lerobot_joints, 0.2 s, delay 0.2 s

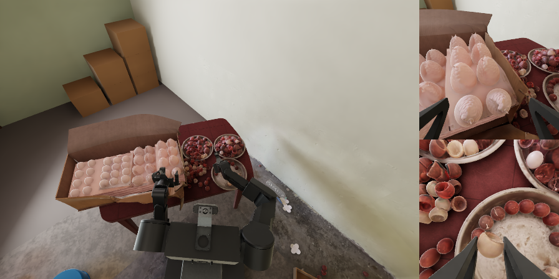R joints -51 20 67 -87 -46 -31 68, 533 -54 93, 46 16 -87, 43 -90 6, 31. L joints 7 -8 7 142 9 3 -80, 364 247 284, 93 2 -36, 3 -100 1, 99. Camera -110 -20 1204, 63 4 -78, 7 -100 1
{"right_j1.pos": -50.8, "right_j2.pos": 20.1, "right_j3.pos": 66.6, "right_j4.pos": -86.5, "right_j5.pos": -46.2, "right_j6.pos": -31.4, "right_j7.pos": 68.0, "right_grip.pos": 31, "left_j1.pos": 6.6, "left_j2.pos": -8.3, "left_j3.pos": 6.9, "left_j4.pos": 141.8, "left_j5.pos": 9.4, "left_j6.pos": 3.3, "left_j7.pos": -79.8, "left_grip.pos": 99}

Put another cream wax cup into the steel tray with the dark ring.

{"right_j1.pos": -47.4, "right_j2.pos": 31.0, "right_j3.pos": 63.6, "right_j4.pos": -94.1, "right_j5.pos": -50.4, "right_j6.pos": -26.5, "right_j7.pos": 67.1, "right_grip.pos": 26, "left_j1.pos": 6.6, "left_j2.pos": -8.3, "left_j3.pos": 6.9, "left_j4.pos": 141.8, "left_j5.pos": 9.4, "left_j6.pos": 3.3, "left_j7.pos": -79.8, "left_grip.pos": 99}
